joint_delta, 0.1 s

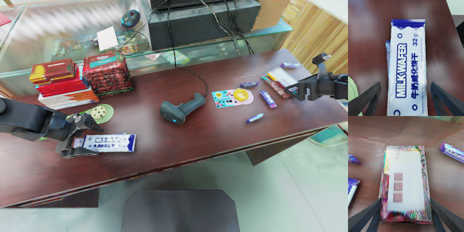R joints -23 53 25 -68 -52 30 34, 610 -427 32, 63 32 -71, 45 -89 0, 67. L joints 28 -67 -55 99 35 -55 -20, 395 271 25, 1 -58 -82, -100 -2 0, 74. Torso joints 100. Base. Camera 218 28 483, 51 0 -86, 0 -100 0

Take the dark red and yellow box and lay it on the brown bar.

R500500500500500500500495 L500500499500500500500501 B500500500
